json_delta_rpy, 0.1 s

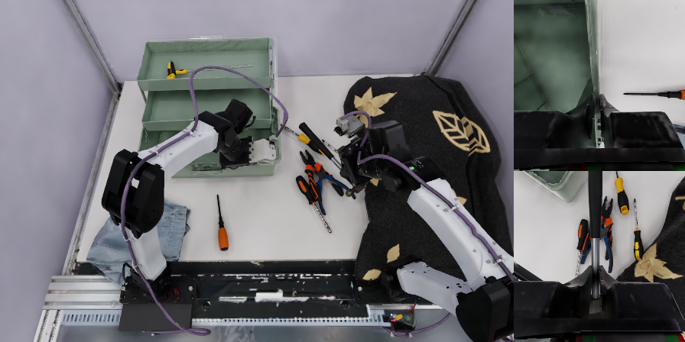R 263 -183 189, 58 41 -70, 58 -81 0, 12. L 340 110 100, 17 -25 -95, -98 -1 -18, 9. Camera -175 10 948, 50 4 -86, 1 -100 -4

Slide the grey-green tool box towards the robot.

{"right": {"grip": 0.00}, "left": {"grip": 0.00}}
